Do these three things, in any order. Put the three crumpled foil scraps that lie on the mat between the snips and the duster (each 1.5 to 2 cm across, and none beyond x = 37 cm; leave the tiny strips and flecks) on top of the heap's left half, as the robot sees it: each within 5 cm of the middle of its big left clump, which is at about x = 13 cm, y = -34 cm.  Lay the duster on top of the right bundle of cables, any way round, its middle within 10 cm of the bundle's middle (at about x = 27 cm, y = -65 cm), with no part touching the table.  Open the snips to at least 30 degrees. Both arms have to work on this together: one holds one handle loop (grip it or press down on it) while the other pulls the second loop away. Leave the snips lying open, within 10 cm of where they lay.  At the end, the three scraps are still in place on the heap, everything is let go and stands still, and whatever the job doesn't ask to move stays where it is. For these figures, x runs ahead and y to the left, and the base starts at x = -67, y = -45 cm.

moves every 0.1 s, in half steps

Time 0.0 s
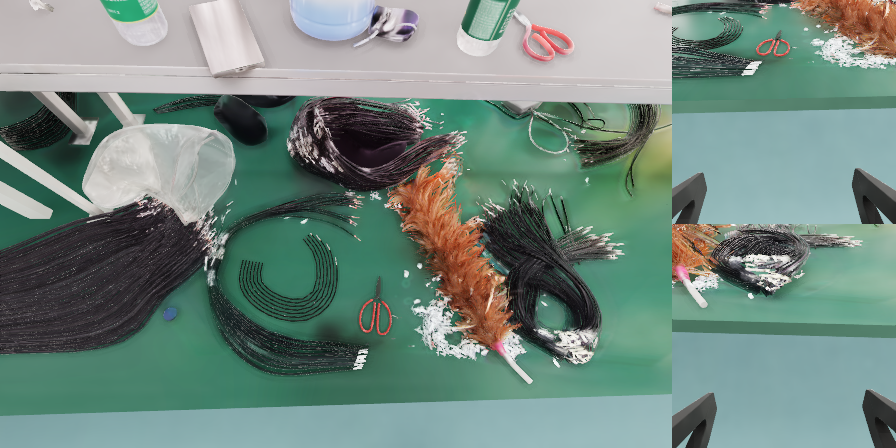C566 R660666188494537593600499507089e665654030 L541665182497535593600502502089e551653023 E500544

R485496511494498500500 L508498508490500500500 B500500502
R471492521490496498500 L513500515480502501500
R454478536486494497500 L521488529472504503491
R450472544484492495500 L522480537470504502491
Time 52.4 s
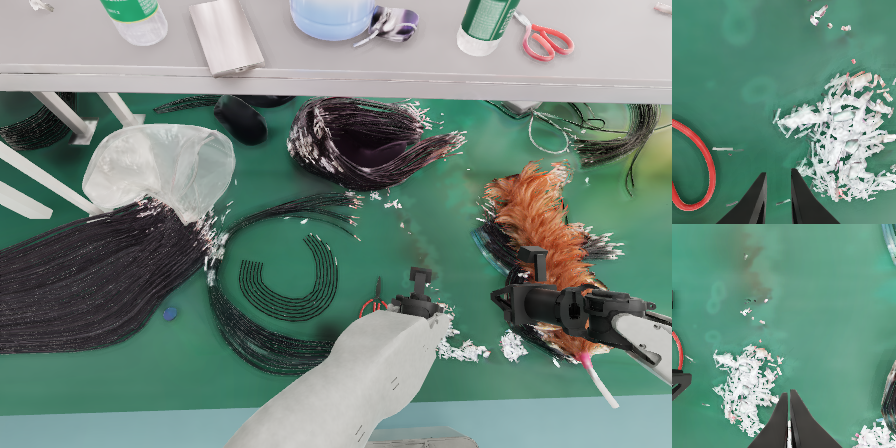C566 R589658280473591531596525512002e690593198 L552680271524596513596478481015e466579200 E500544

R445514483494502508496 L442502495498500496495
R441518483492506508500e465510514 L448500489497502488495
R433528480487506509500e457512516 L443498485497502484500e460486464
R447516483492502506500 L448500491498498494500e469492472
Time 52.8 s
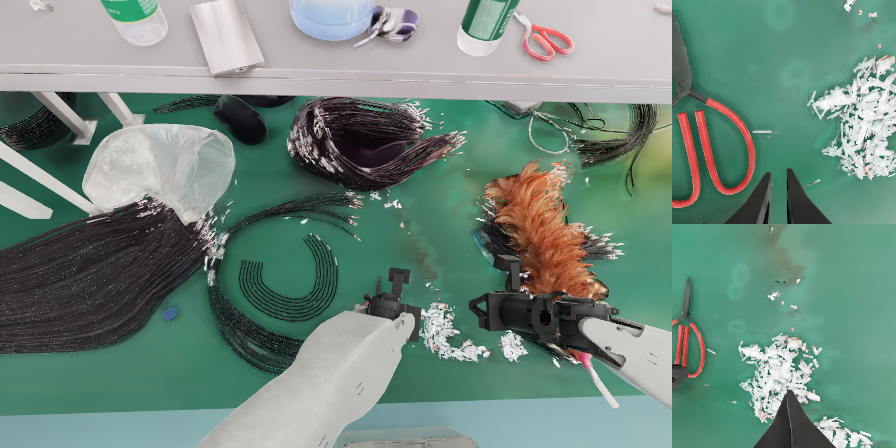C566 R579663276470592526595529507000e683596200 L543679270532594511593470480010e459577195 E500544

R446508491494502508500 L447504487496498494500
R439514489493504510500 L449500487497500488500
R433524484489506509500 L441500485497502486500
R449516483492504506500e469502514 L449504489496500494500
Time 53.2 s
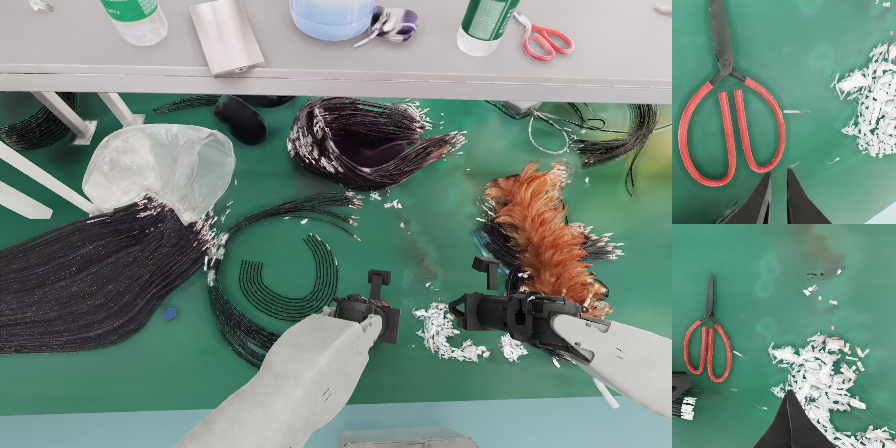C566 R569666275466591523594534503000e675599201 L535679268541591509590462480010e454575191 E500544

R445516481494502508500e467502516 L454518492498500498495
R439518487494502508500 L466528492498500494495
R434520496492506508500 L471536488496500492495
R448512491494504506500 L476528491
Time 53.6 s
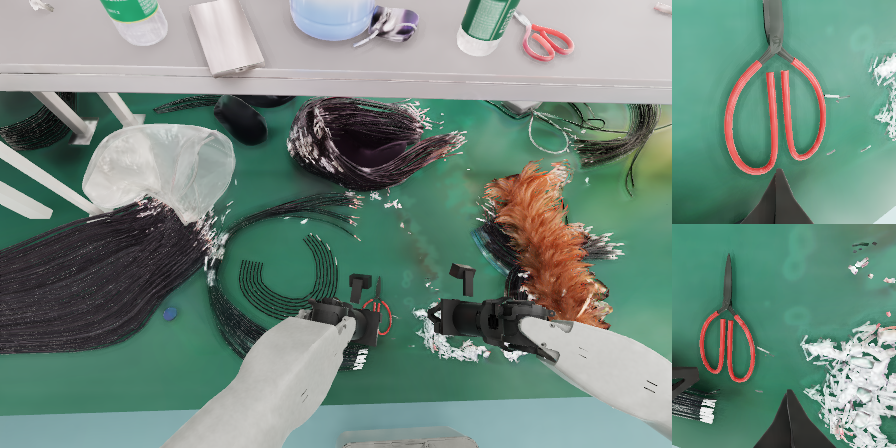C566 R558671273463591520592538499000e668601203 L528684267544589507589458481000e452574188 E500544

R443514487496502506500 L484514497
R437524487496502506500e451508509
R443534489494504504500e447506509 L504496504502500500505
R453522487 L504496504
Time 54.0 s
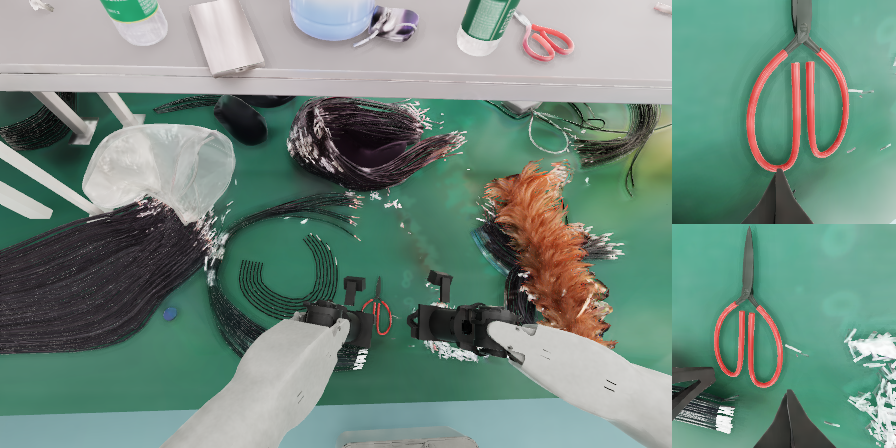C566 R549677270461590517592540497000e660604204 L526686266543590507589458481000e452575188 E500544

R460516496 L502496502
R470518502
R480524503
R482520499
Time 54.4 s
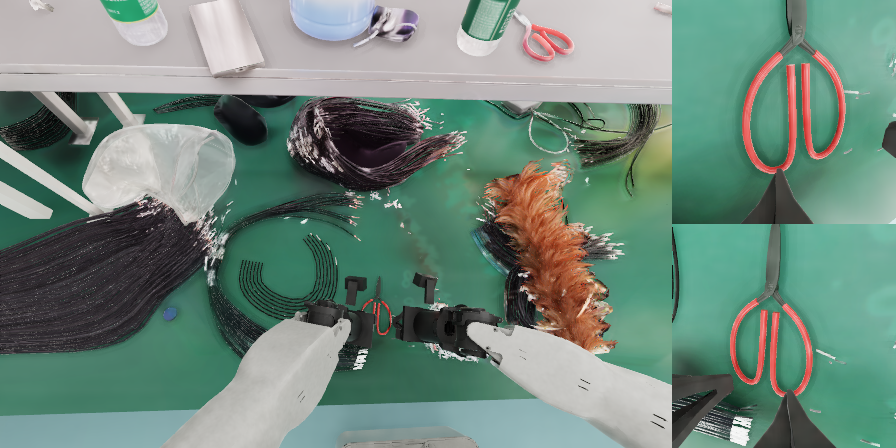C566 R543680269459590517591542497000e654605204 L527686266544590507589458481000e453575188 E500544

R486516499
R488512501
R486510499e489492511
R486510499e489490511
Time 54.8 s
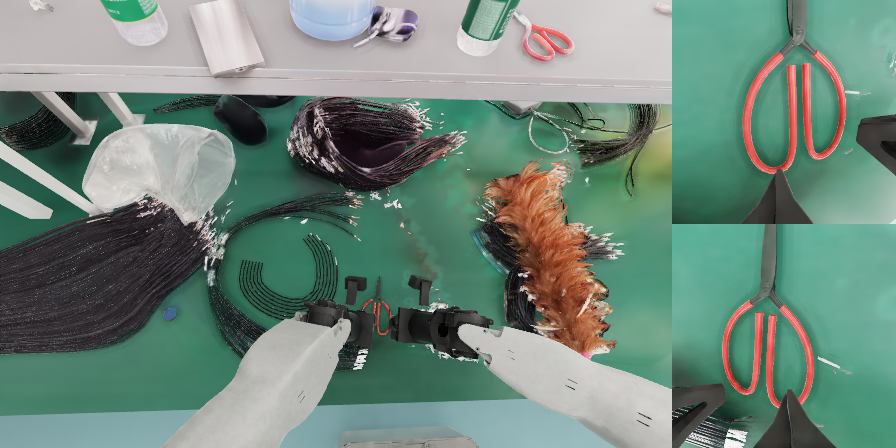C566 R541684268460590517591541497000e652605205 L527686266544590507589458481000e453575188 E500544

R490508501
R489500509
R494498506
R494496502
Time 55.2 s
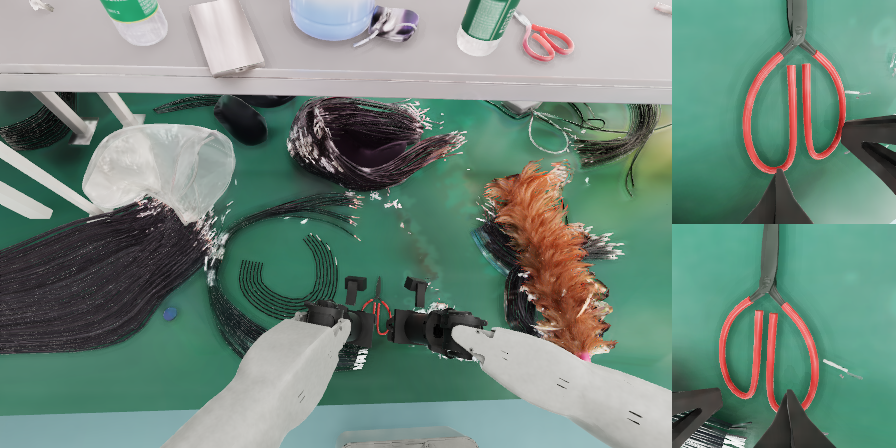C566 R540685269460590516591541497000e650605205 L527686266544590507589458481000e453575188 E500544

R496496502
R498496502
R498496502
R498496502
R498496502
R500496502
R500496502
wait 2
R502504504 L500506498
R502508508 L500512498
R502510508 L500516498
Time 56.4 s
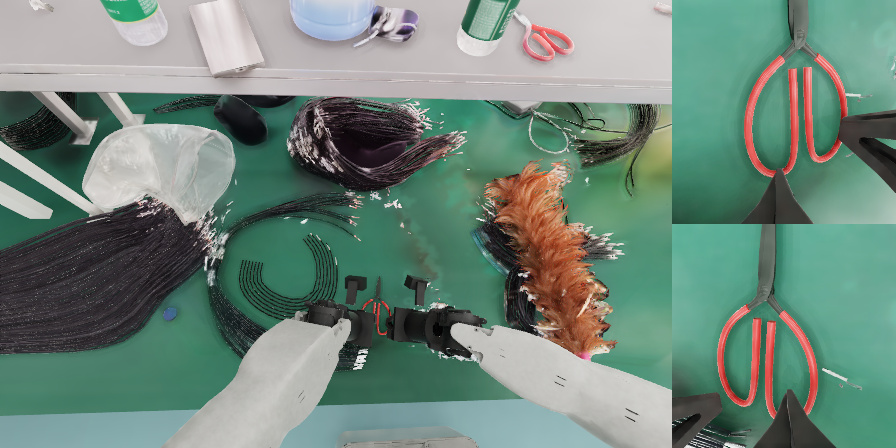C566 R540686270460590517591541496000e649605206 L527686267543590508589459481000e453575188 E500544

R500506504 L502512496
R498506500 L502512494
R498510498 L500514494
R498512498 L500514496
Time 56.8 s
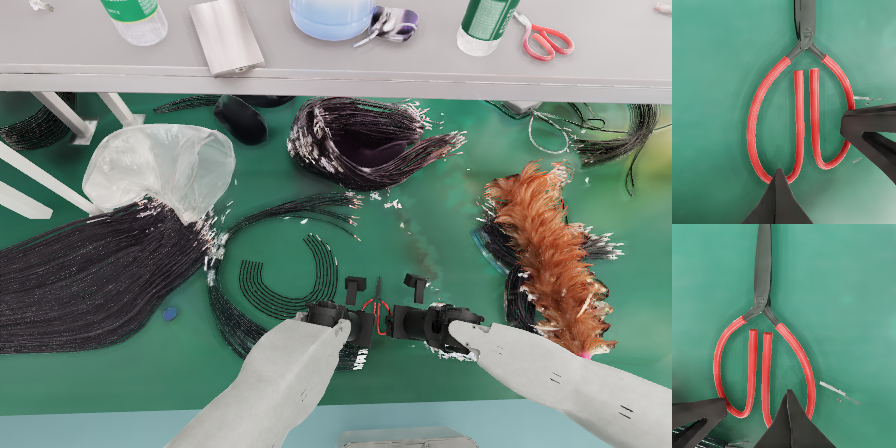C566 R540688271460590518591542496000e648605206 L527688267543590508589459481000e454576189 E500544

R498510496 L500512496
R498506494 L502506496
R498502494 L502506496
R500500496 L502506496
L502506496
